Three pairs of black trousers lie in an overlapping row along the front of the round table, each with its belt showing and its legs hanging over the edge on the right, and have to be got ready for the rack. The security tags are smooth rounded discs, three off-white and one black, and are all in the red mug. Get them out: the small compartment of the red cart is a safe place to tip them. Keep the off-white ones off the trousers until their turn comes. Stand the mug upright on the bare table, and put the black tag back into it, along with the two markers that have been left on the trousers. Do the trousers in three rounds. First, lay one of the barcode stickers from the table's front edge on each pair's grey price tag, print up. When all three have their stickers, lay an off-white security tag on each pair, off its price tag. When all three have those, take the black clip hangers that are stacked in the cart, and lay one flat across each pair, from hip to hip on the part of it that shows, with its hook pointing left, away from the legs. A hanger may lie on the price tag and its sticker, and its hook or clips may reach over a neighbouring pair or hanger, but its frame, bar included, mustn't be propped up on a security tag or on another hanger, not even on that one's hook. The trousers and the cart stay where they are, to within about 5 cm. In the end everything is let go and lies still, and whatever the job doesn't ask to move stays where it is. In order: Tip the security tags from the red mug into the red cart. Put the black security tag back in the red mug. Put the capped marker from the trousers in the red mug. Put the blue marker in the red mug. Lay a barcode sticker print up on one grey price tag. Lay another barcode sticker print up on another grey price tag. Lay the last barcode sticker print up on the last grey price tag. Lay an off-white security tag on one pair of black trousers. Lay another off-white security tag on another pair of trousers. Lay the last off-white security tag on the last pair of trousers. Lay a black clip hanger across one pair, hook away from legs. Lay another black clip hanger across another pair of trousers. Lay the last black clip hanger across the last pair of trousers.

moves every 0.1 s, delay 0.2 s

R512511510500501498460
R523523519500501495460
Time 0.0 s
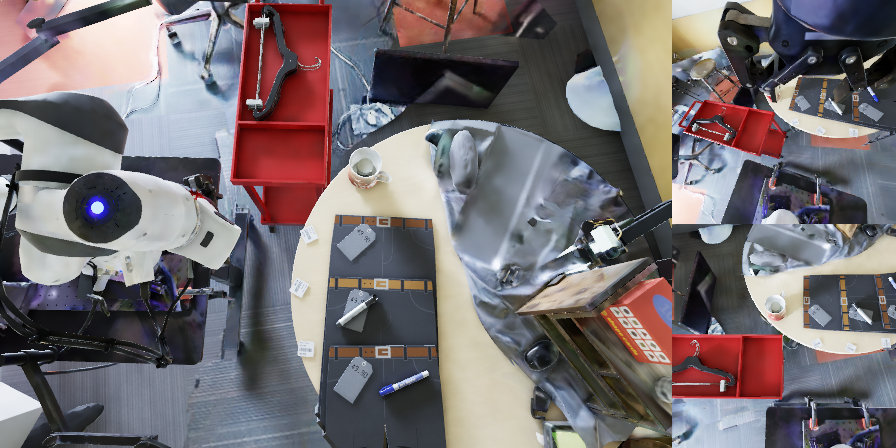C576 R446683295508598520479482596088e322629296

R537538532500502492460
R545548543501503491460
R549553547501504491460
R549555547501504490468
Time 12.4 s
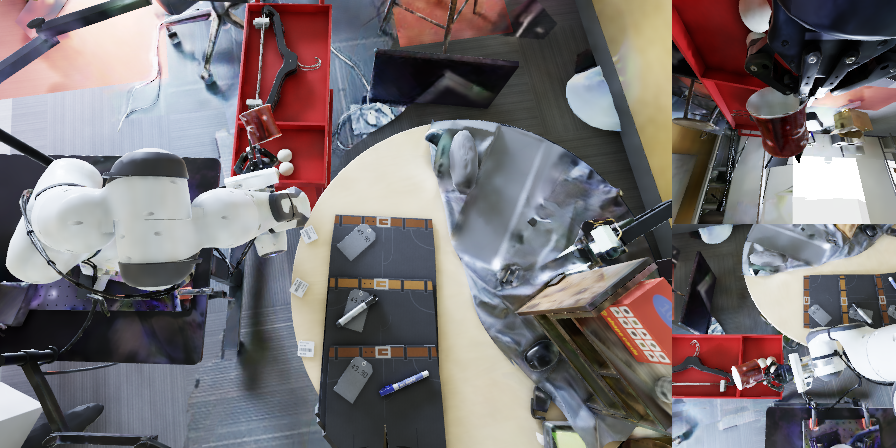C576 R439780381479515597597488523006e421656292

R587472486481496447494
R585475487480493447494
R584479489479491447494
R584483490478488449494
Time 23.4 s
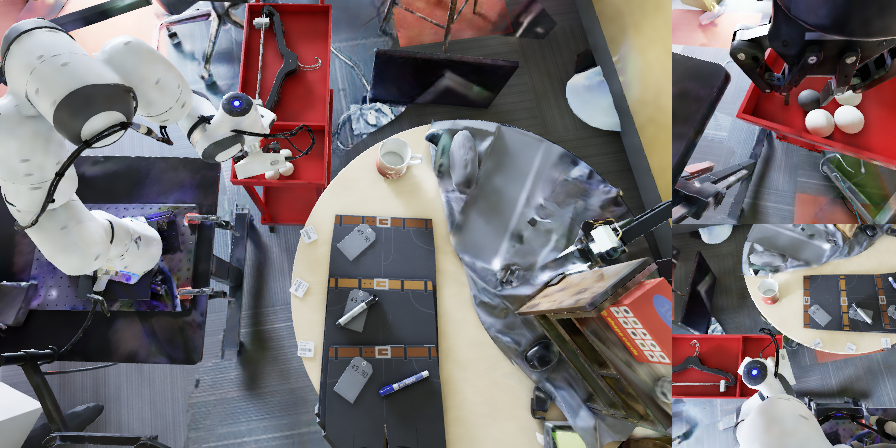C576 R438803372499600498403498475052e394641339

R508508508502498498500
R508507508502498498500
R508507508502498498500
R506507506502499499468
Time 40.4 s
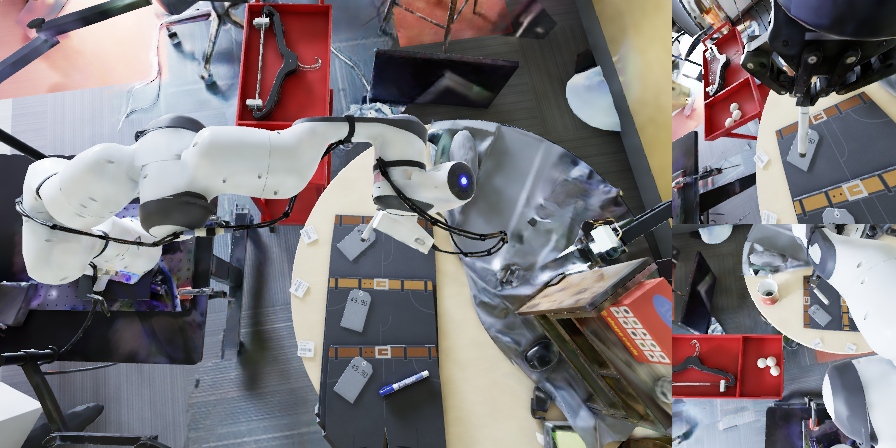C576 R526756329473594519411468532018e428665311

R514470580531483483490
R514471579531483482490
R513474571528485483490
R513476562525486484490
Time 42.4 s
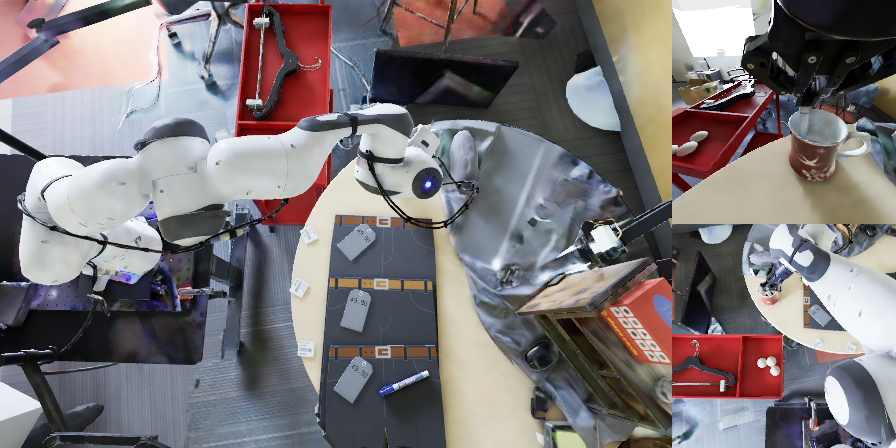C576 R531768374489577562401497486018e430670310

R513494499504501498490
R510496500503500499490
R506497501
R502498502
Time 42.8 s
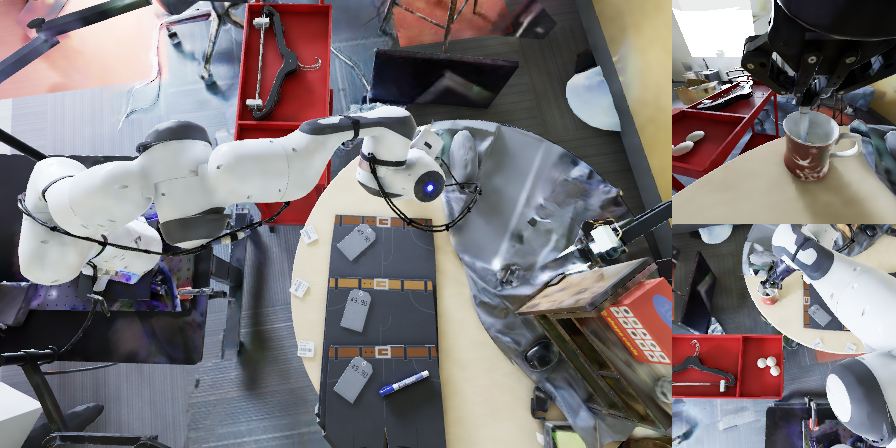C576 R534766373491576564401500487018e431672309

R499498502
R498499502
R498499500
R498500500
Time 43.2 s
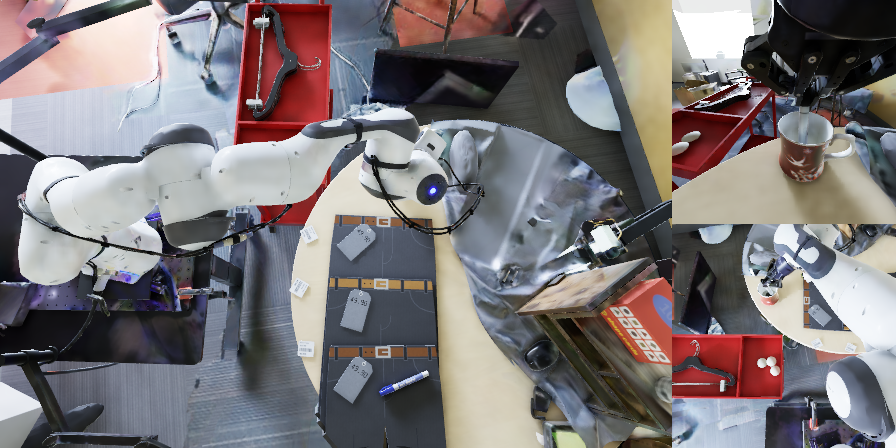C576 R536766373491575565401500486018e431673309

hold
hold
hold
R499500500500500500514
R499500499500500500514
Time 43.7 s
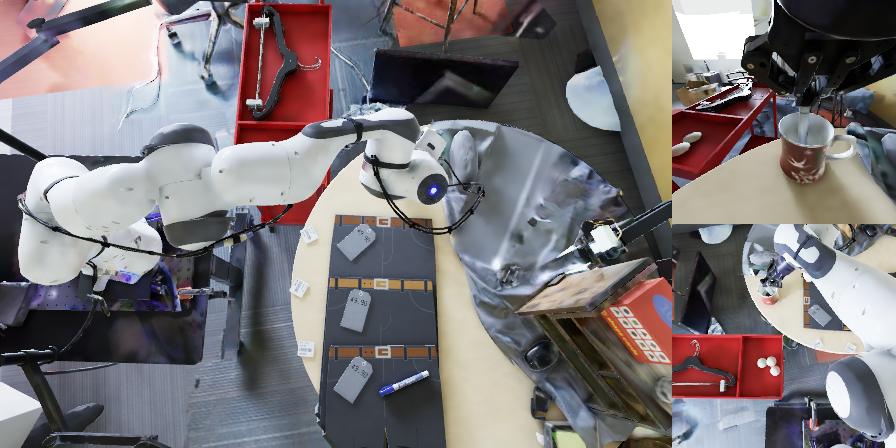C576 R535766373490575565401500486018e432673309

R499500499500500500514
R499500499500500500506
R501487487
R503474476
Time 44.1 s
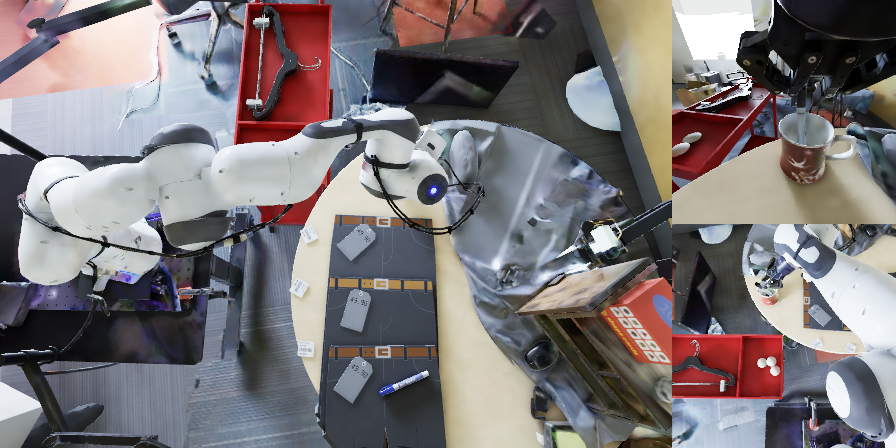C576 R535766374490575565401500486032e431673308

R503465457498503500500
R503460443497506501500
R498469426494511502500
R491480415492517504500
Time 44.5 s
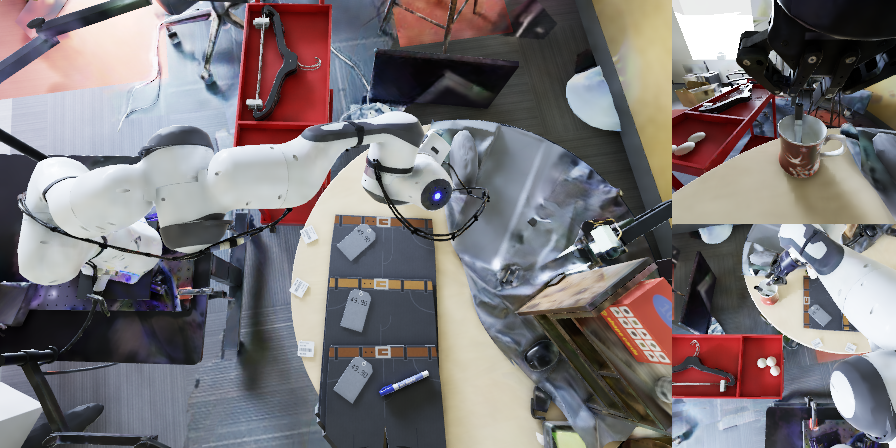C576 R538759365492576565401501488032e430670306

R485491409491520505500
R483497408491523505500
R483500408492525504500
R483501410492525503500
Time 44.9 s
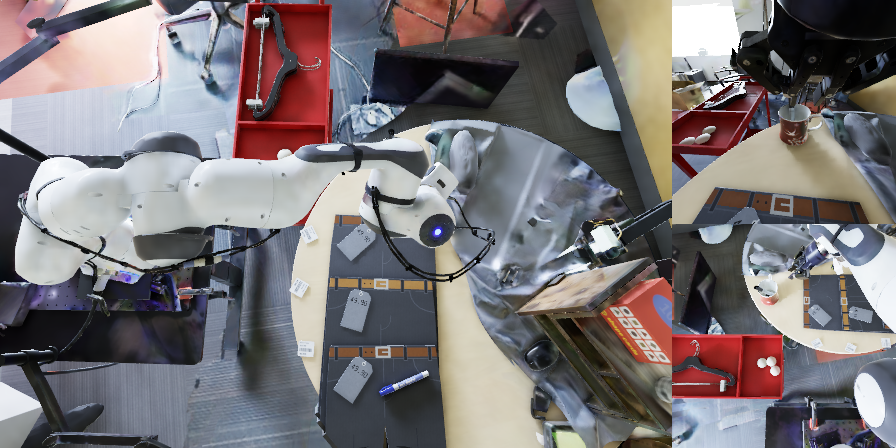C576 R539755339500580560400497504032e426661299

R483503411492525503500
R484503412493526502500
R485505413494526502500
R485506413495526501500
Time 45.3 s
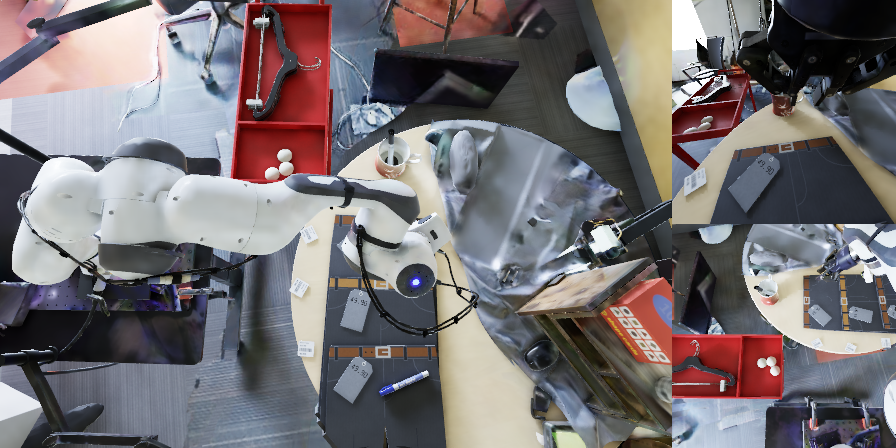C576 R537757310512584553404496527032e420654293

R486508413496526501500
R487510414497526500500
R488512414497526499500
R489513415498525499500
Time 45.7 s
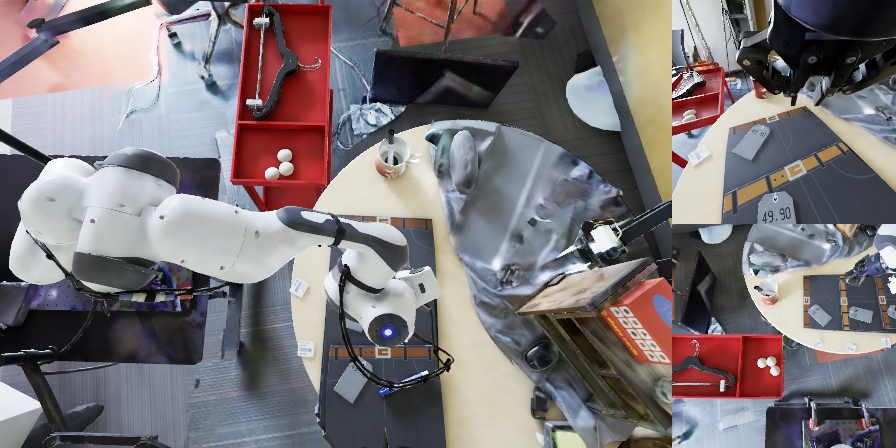C576 R534760282523586545414497550032e417651287

R489515416499525499500
R492517415500525498500
R494522415500525498500
R495525414501525497500
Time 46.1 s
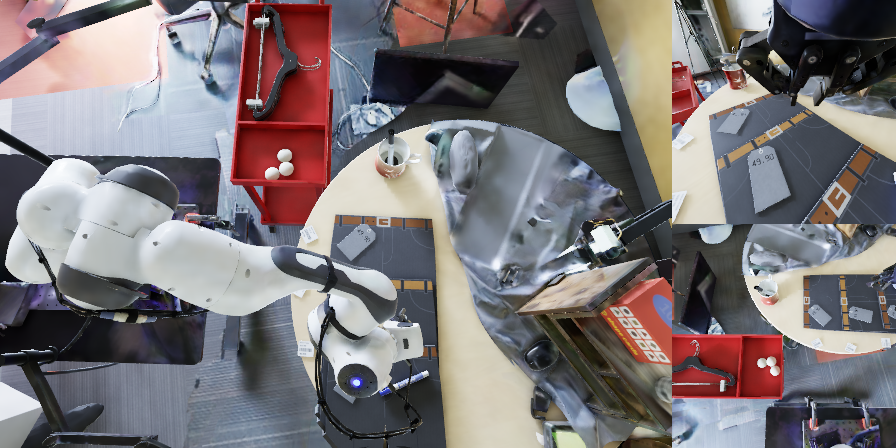C576 R531763255535586537428499570032e416652280

R498528414501525497500
R501528413502524496500
R504528419502522496500
R505526425502520496500
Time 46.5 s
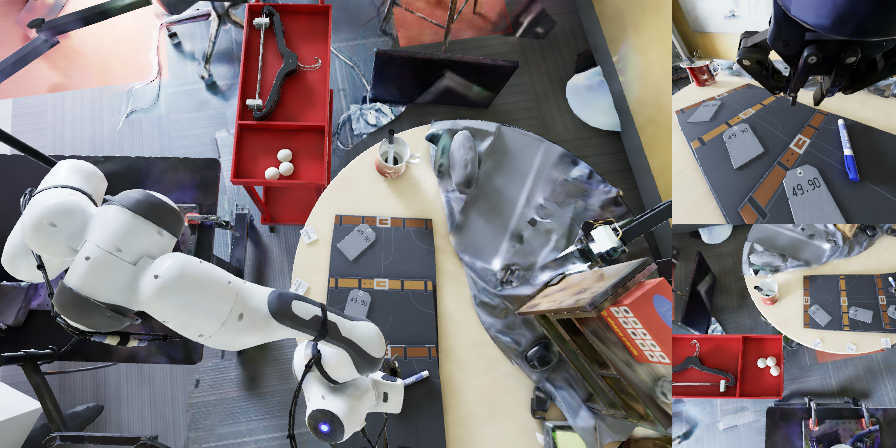C576 R527770229546584529447500585032e416657272

R507519449501514497500
R508512471500509498500
R510506488500505499500
R509502495499504499500
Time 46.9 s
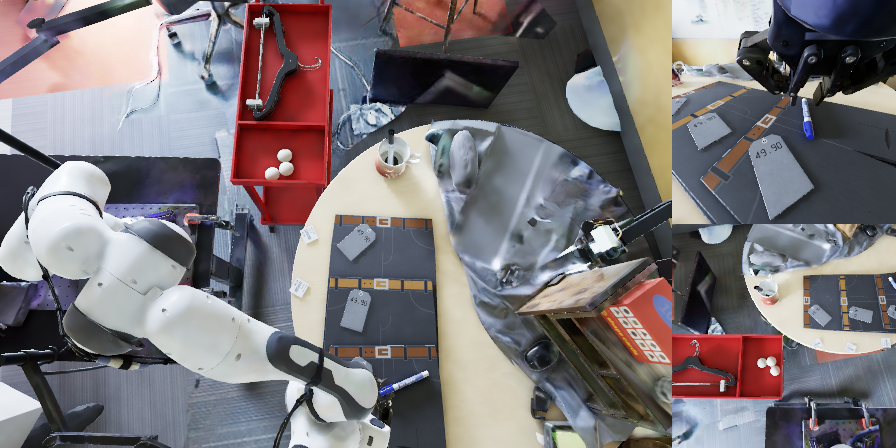C576 R526776211552582523460499592032e417663265

R508501497499503500500
R506502497499503500500
R504503498
R502503498
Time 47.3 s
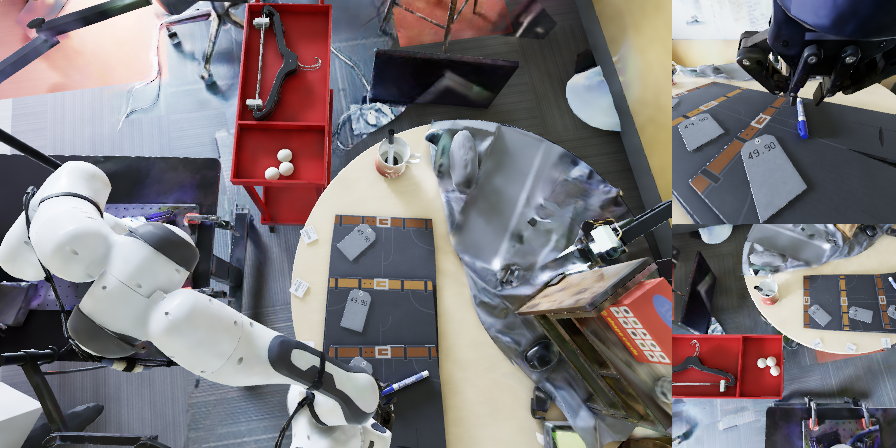C576 R528776211553582522462500592032e417665265

R500502499
hold
hold
hold
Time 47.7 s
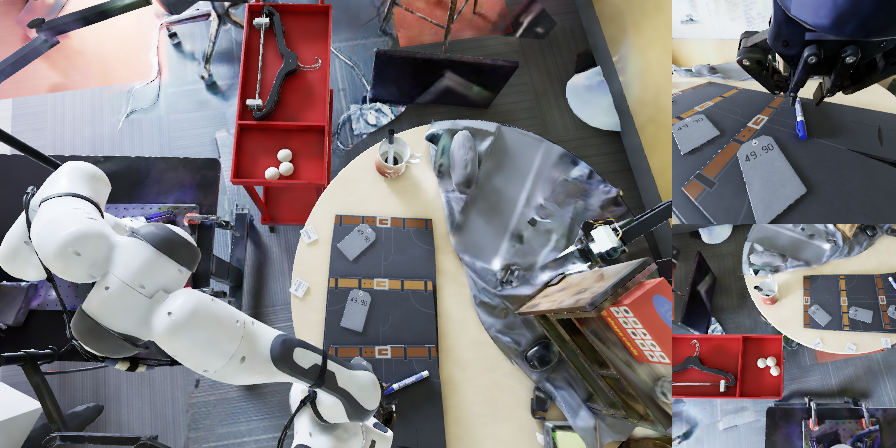C576 R529777210554582521463500593032e418666265

hold
R503512501
R507522502
R510528502
R510525501
R508522499
R505518498
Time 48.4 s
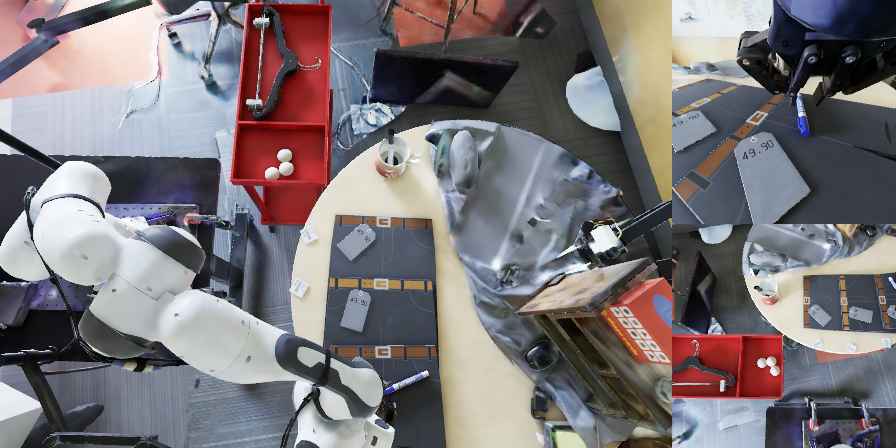C576 R530783211553582521463500593032e419669264

R504515497
R503513498
R502511498
R502510498
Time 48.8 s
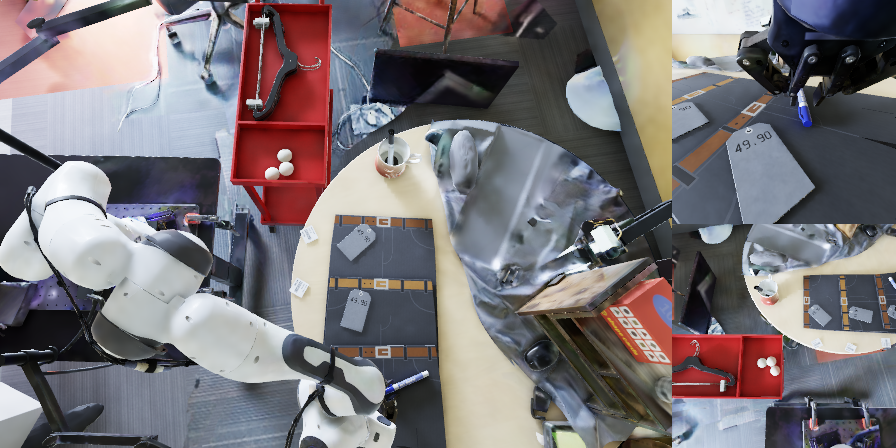C576 R531788211552583521463500593032e421674263

R502509498
R502508498
R502508498
R502506498
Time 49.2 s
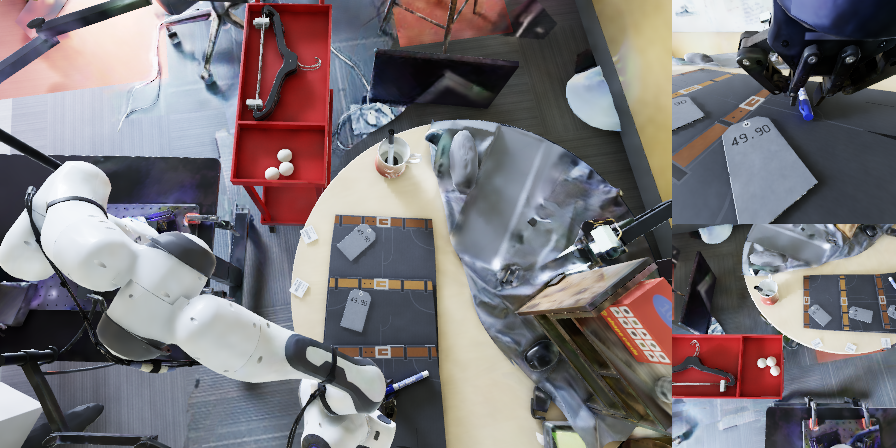C576 R531791211552583521463500593032e422676263

R502503498
R502501498
hold
hold
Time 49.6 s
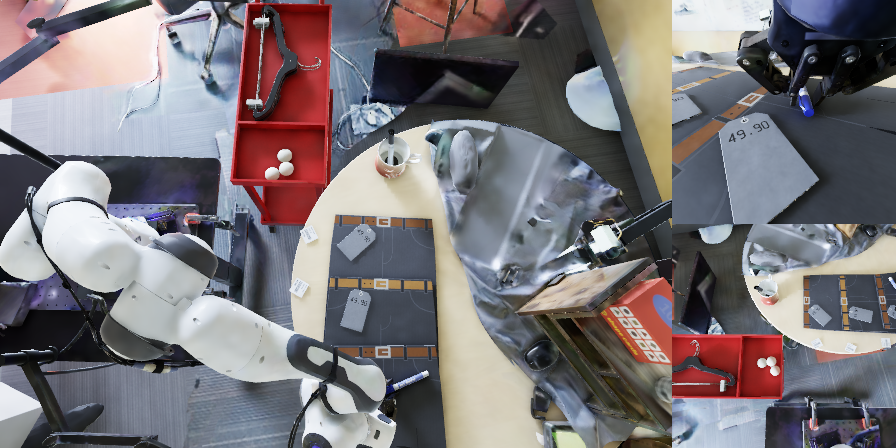C576 R531792211552583521463500593032e422677263

R500500499501500498468
R500500500501500498468
R500501500500500499471
R500501502500500500481
